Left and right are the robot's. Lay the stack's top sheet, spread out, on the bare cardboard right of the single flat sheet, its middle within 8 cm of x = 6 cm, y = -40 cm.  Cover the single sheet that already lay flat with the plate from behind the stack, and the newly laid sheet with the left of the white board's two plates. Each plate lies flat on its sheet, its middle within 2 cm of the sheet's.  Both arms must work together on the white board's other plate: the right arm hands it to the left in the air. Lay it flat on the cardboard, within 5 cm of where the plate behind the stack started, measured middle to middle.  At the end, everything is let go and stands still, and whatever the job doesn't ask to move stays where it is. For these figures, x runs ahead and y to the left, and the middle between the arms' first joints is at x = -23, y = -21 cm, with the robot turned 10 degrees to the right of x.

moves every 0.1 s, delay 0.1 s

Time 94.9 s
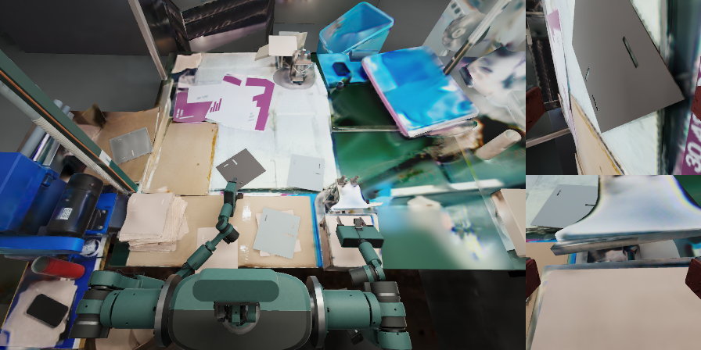C562 R597746329500561579600501499086e609763232 L471787384511551586494586450085e423763262

L500502501
L500500502
L501500503
L501501504
L500501504
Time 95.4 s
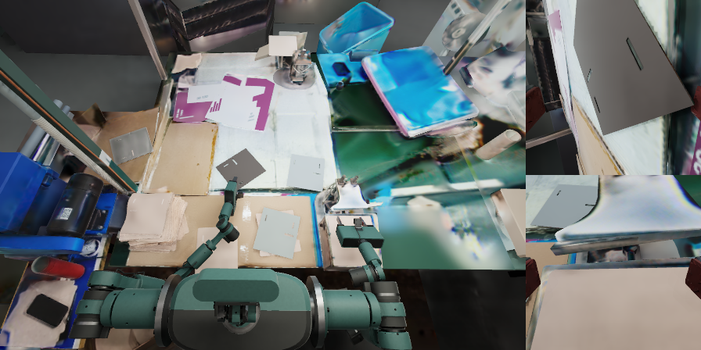C562 R597746329500561579600501499086e609763232 L471787385511550586494586450085e423763263

L500500503
L500500503
L500501503
L500500504
L501500503
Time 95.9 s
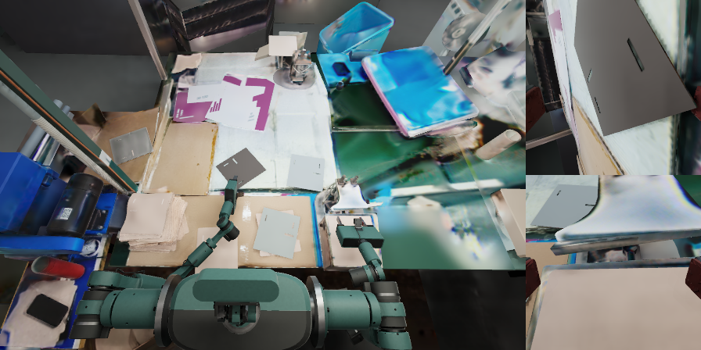C562 R597746329500561579600501499086e609763232 L471787387511550586494586450085e423762265

hold
hold
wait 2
L500501501
L500503502
L500502501
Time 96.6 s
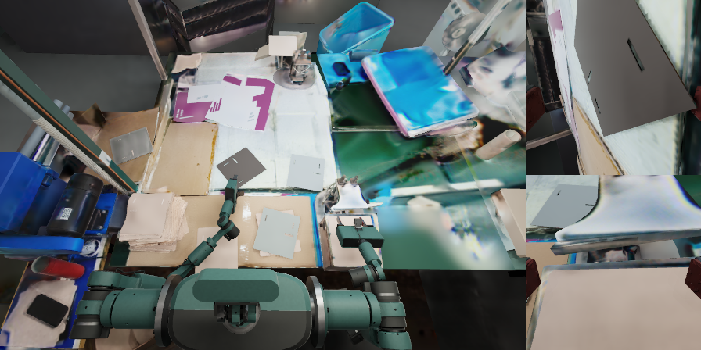C562 R597746329500561579600501499086e609763232 L471787388511550586494587450085e423762266

hold
hold
hold
L500501500501500500460
L500500500501500500460
L500500500500501501460
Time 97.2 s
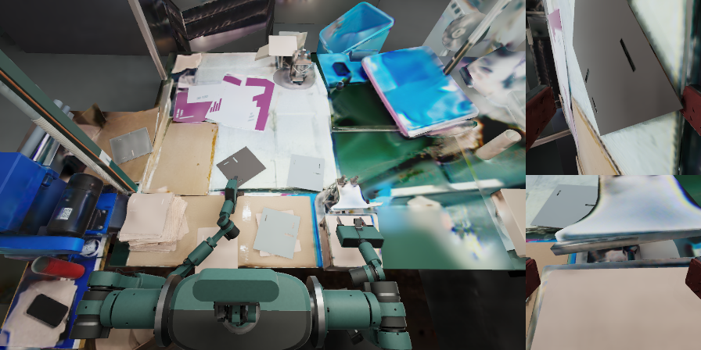C562 R597746329500561579600501499086e609763232 L471789388511550586494587450054e423762266

L500500500500500500460
L500500500501500500460
L500499500501500500476
L500499500500500500494
hold
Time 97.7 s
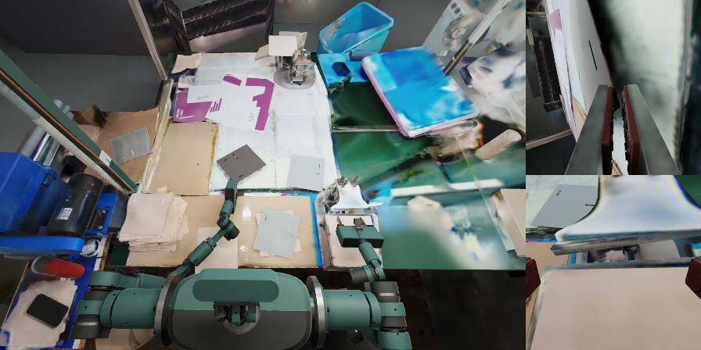C562 R597746329500561579600501499086e609763232 L471788388511550586494587451004e423762266

hold
hold
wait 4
L501494502505500500497
L501488503510500499497
L500492501507500500497
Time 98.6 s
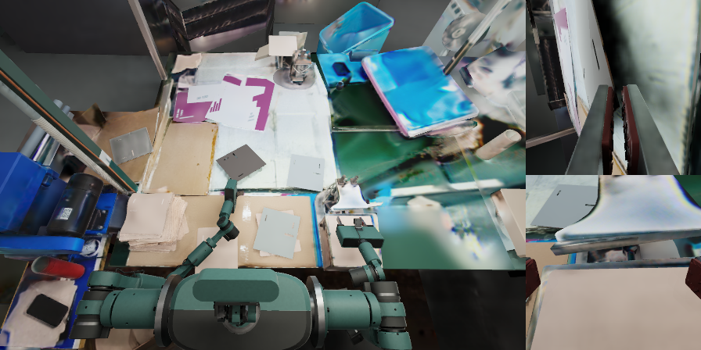C562 R597746329500561579600501499086e609763232 L471786389511543589495590457004e422763265

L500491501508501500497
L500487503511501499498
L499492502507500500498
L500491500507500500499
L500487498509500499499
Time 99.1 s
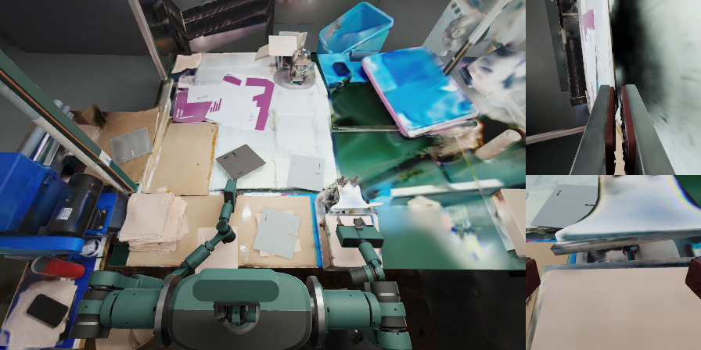C562 R597746329500561579600501499086e609763232 L471780390511530595497595470002e418764263

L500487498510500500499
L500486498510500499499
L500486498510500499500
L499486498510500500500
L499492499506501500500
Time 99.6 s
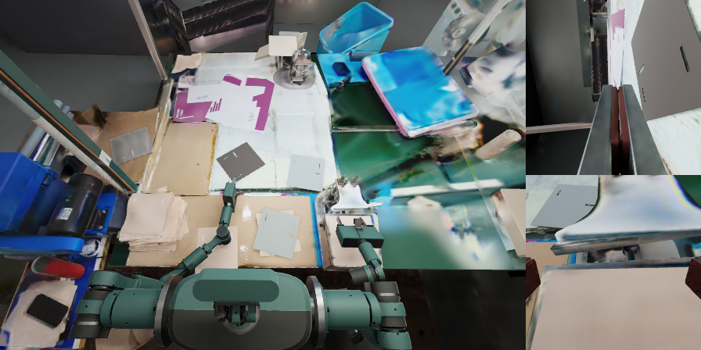C562 R597746329500561579600501499086e609763232 L471774388511512599499599488000e414765263

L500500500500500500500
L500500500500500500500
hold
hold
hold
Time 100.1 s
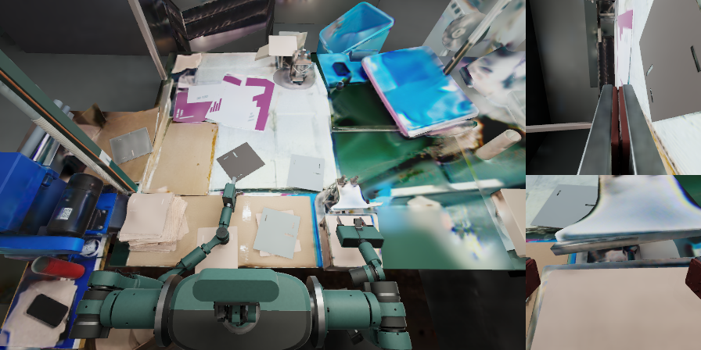C562 R597746329500561579600501499086e609763232 L471773388512511599499599489000e413765264

hold
L501501506498501500540
L503502512496503500540
L503502514495503499540
L503502513495503499540
L504502513496503499539
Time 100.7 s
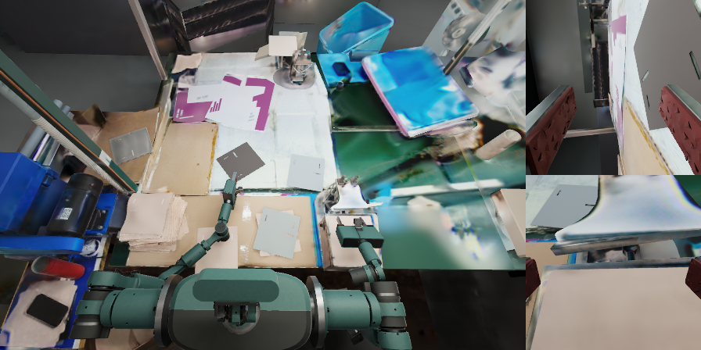C562 R597746329500561579600501499086e609763232 L472775393517517597497598483064e414764267

L504502514496503499522
L503501512496503499505
L502501512496503499500
L503502513495503499500
L503502514495503499500
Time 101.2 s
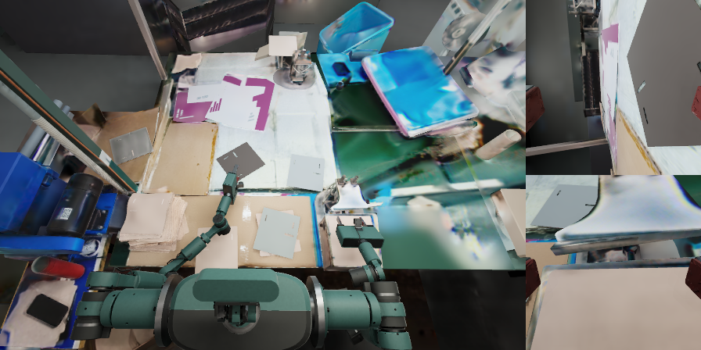C562 R597746329500561579600501499086e609763232 L474776400522525594498597475086e414762273

L503501514496503499500
L503501514496503499500
L503501514495504499500
L503501512496503499500
L502501513496502499500
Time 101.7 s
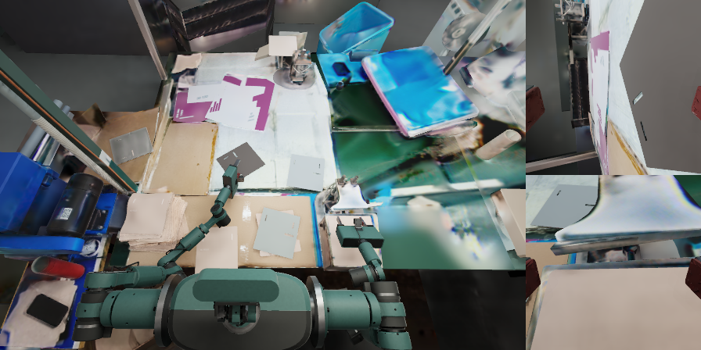C562 R597746329500561579600501499086e609763232 L475777407528532591498594467086e412759282

L503502513496503500500
L503501514496504500500
L503501514495503499500
L503500514496503499500
L503500513496503500500
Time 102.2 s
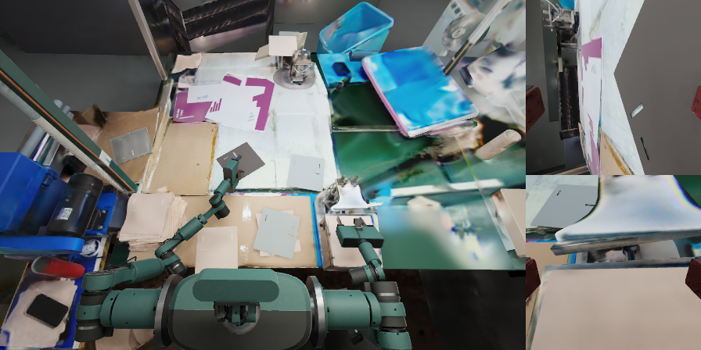C562 R597746329500561579600501499086e609763232 L477778413534539586497591460086e410754292

L502501512496503500500
L501499508
L501500507498501499500
L502501507498502499500
L502500508498502500500
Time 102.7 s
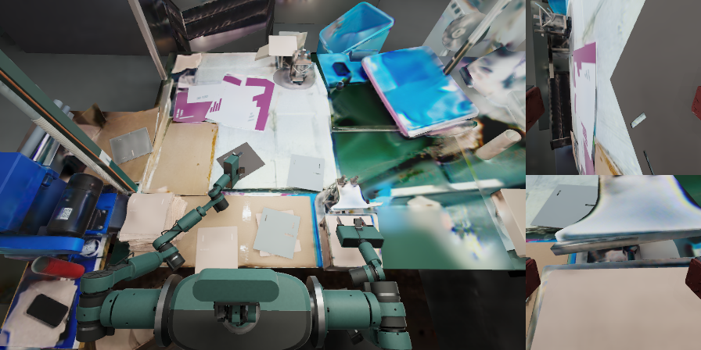C562 R597746329500561579600501499086e609763232 L478779418537543582496589455086e408749299

L502501507497502500500
L502499507
L501499507499501500500
L502500506498501500500
L502500505
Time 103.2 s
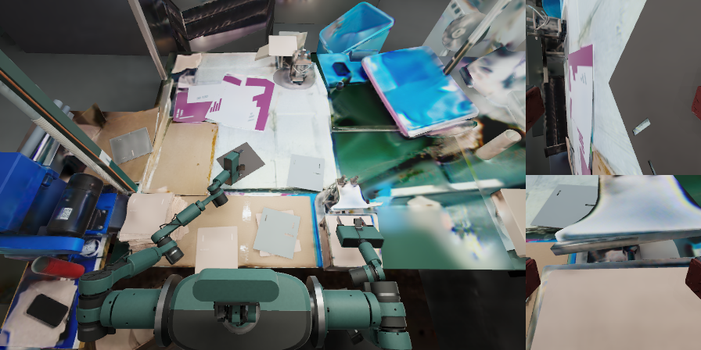C562 R597746329500561579600501499086e609763232 L478780421539547579494587451086e407745304

L501499504499501500500
L501500504498501500500
L501500504
L501500504499501499500
L501500503
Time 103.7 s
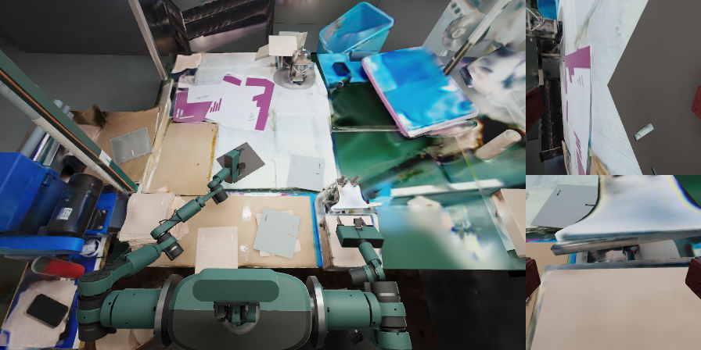C562 R597746329500561579600501499086e609763232 L479780423541548577494586449086e408742307

L501500504499501500500
L501500504
L501499504499501500500
L501500503
L501499504499501500500
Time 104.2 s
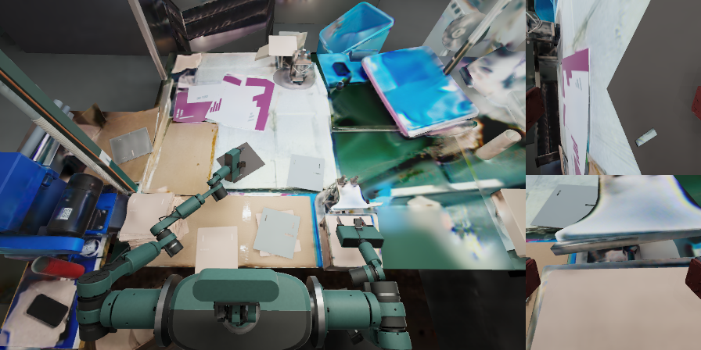C562 R597746329500561579600501499086e609763232 L480780425542550576493585448086e408739310

L501500503
L501499502499501499500
hold
hold
hold
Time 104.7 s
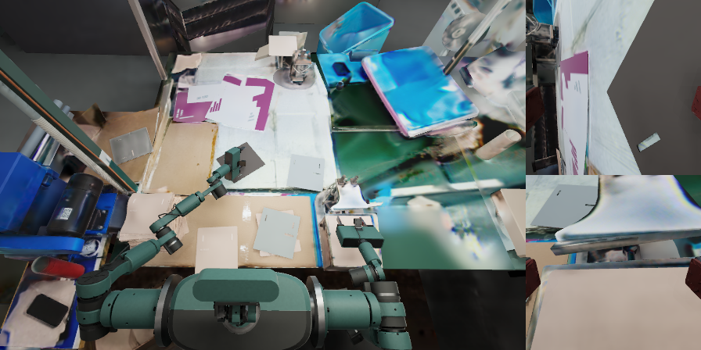C562 R597746329500561579600501499086e609763232 L480780426543550575493584447086e408737311

hold
L500503501
L499506501
L500505500
L500504500
L500504500
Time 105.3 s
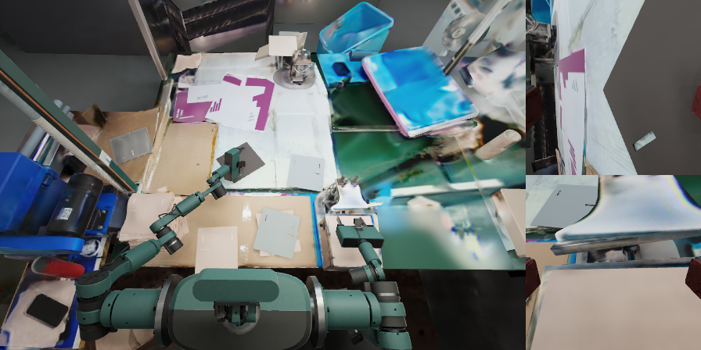C562 R597746329500561579600501499086e609763232 L480782426543551575493585447086e408737311

L500503500
L500503500
L500503500
L500504499
L500504500
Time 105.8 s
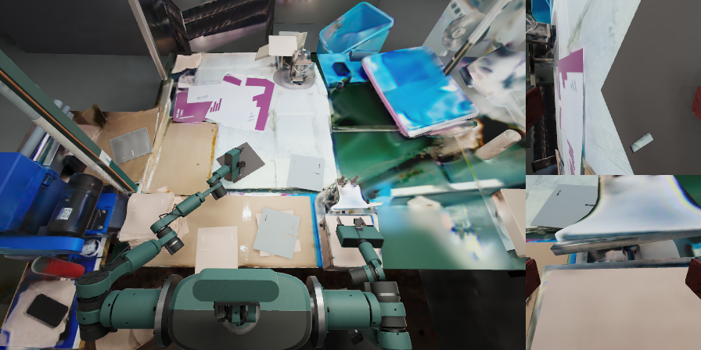C562 R597746329500561579600501499086e609763232 L479784426543550575493585447086e409737311

L500504500
L500503500
L501503500
L500503500
L500504500
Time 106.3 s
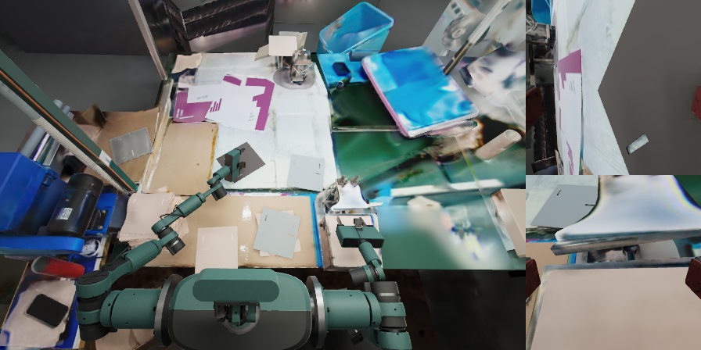C562 R597746329500561579600501499086e609763232 L480785426544550575492585448086e410737311

L500504500
L500503499
L499502499
L499502500
L500502500
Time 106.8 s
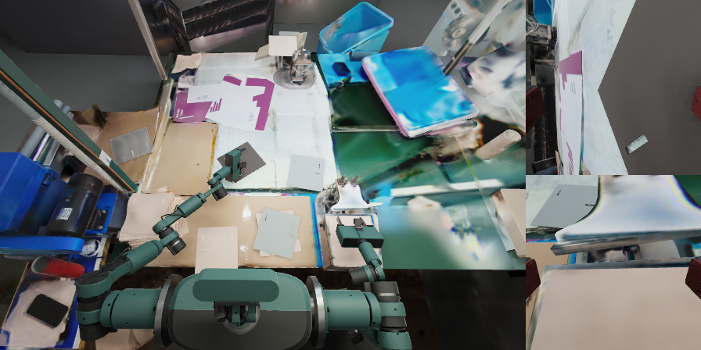C562 R597746329500561579600501499086e609763232 L480785426544549575493585448085e411737311

hold
L499502499
L499502499
L499502499
hold
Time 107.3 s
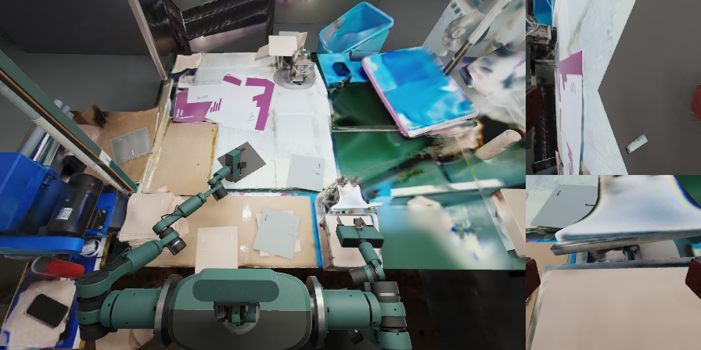C562 R597746329500561579600501499086e609763232 L481785426544549575493585448085e411737311

L499502500
L499502500
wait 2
L502501497
L506501495
L509501492
L510501491
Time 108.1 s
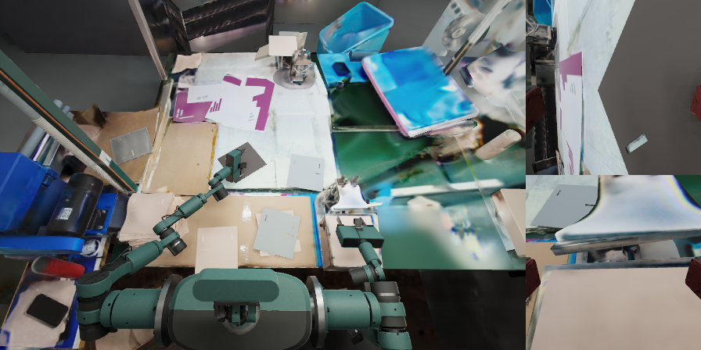C562 R597746329500561579600501499086e609763232 L482785425543549575493585448085e412738309

L509502492
L510502491
L511502490
L510501492
L510501492
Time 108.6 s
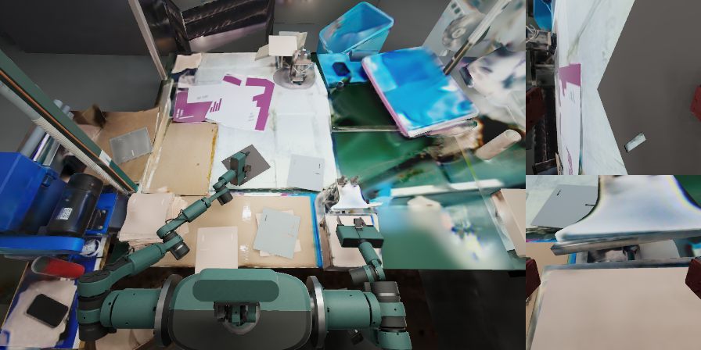C562 R597746329500561579600501499086e609763232 L488785421544549575493585448085e415741306

L510501491
L509502492
L510502492
L511501491
L510501491
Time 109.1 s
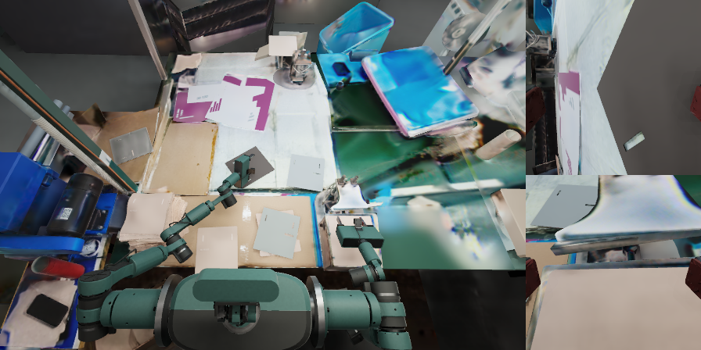C562 R597746329500561579600501499086e609763232 L493785417544549575493585448085e418742304

L510501491
L510501491
L510501492
L510502492
L511501491
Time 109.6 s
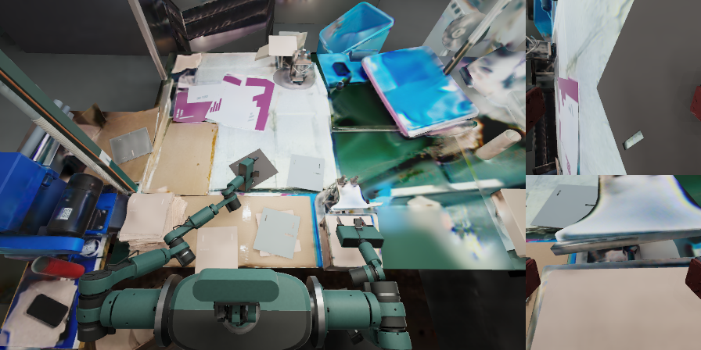C562 R597746329500561579600501499086e609763232 L499785413544549575493585448085e421743301

L510501491
L509501492
L509501492
L509502492
L506502494
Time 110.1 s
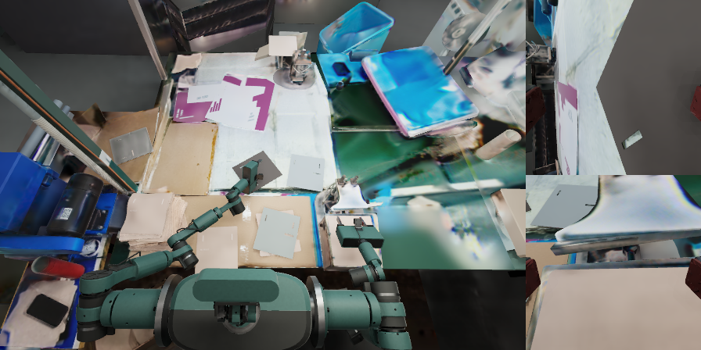C562 R597746329500561579600501499086e609763232 L504785409544549575493585448085e425744298

L505501495
L506501495
L506501495
L505501495
L505501495
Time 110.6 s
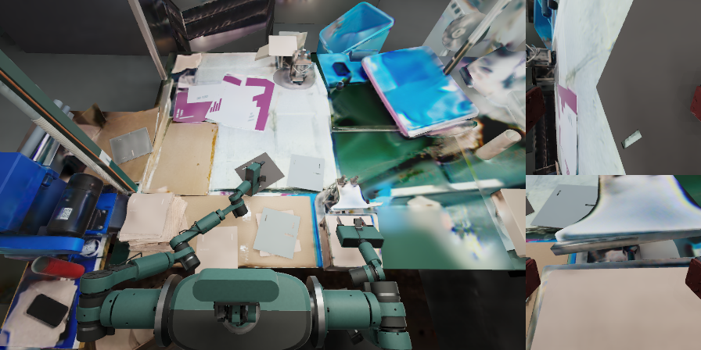C562 R597746329500561579600501499086e609763232 L507784406544549575493585448085e427744297

L503502497
L501496498
L500490499
L500489500
L500487500
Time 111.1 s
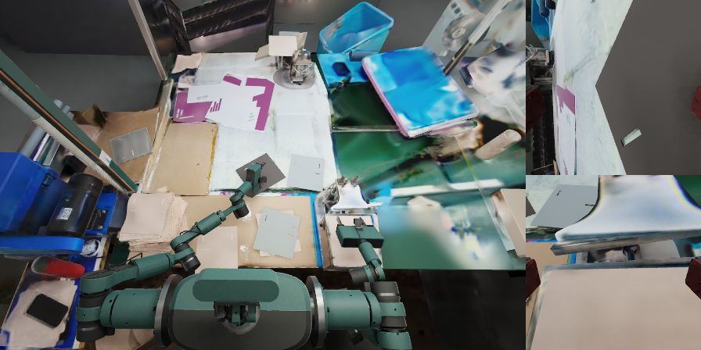C562 R597746329500561579600501499086e609763232 L507783405543551575493584447085e427745296

L500492500
hold
hold
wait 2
L499500498500499501500e500501499
L495501492500498504500e497504497
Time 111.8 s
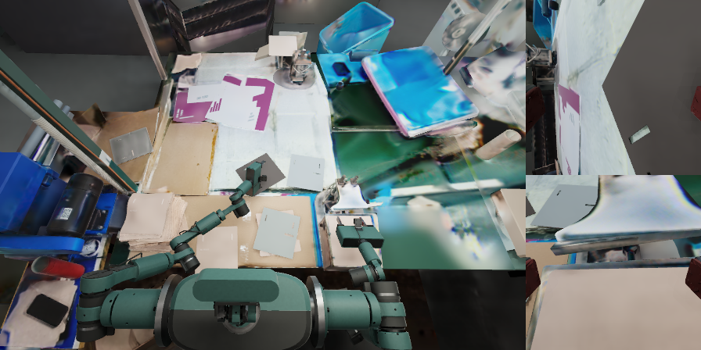C562 R597746329500561579600501499086e609763232 L507781405543551575493584447085e426746296

L490502483500496507500e493509494
L486504473499493508500e491512491
L484503465499492508500e490514488
L483502458500492508500e489515486
L483501455500491507500e489514486
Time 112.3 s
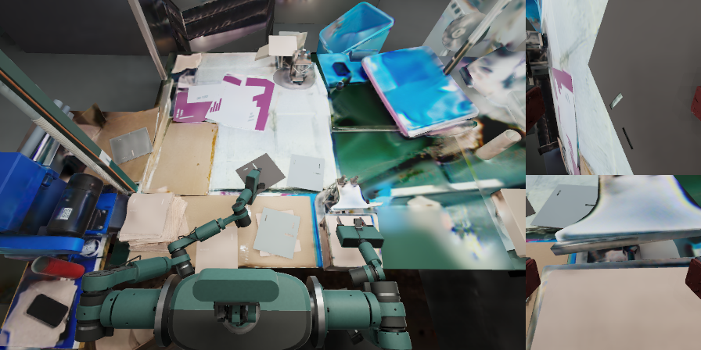C562 R597746329500561579600501499086e609763232 L500781390526556579488583445085e422751292

L485500457499492505500e491512487
L488499464499494503500e493510489
L492499477500496501500e495506493
L496500491e497503497
hold
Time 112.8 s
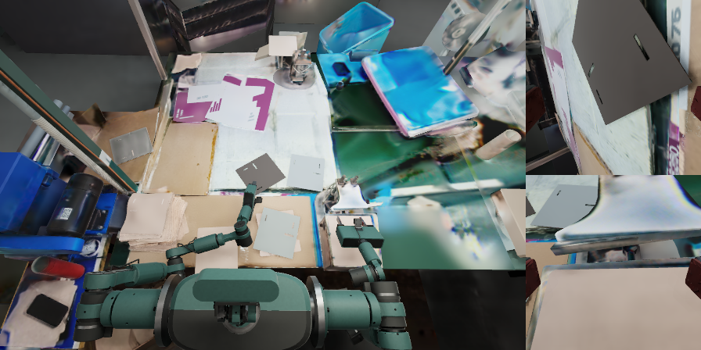C562 R597746329500561579600501499086e609763232 L495781375515558580490582443085e419755287

hold
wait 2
L501506502
L501511504501501500500
L500513505502500500500e506506485
L500513504e510508479
